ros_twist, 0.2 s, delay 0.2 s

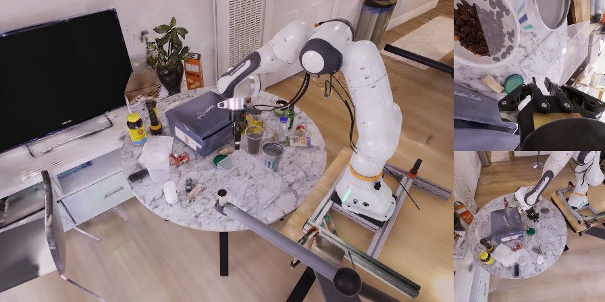R 506 106 132, -34 40 -85, -59 61 53, 29. Camera -80 898 1074, 45 -55 -70, -78 -63 0

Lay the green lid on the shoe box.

twist: {linear: {x: 0.044, y: 0.033, z: -0.015}, angular: {x: -0.33, y: -0.04, z: -0.66}}
gripper: {position: 0.026}
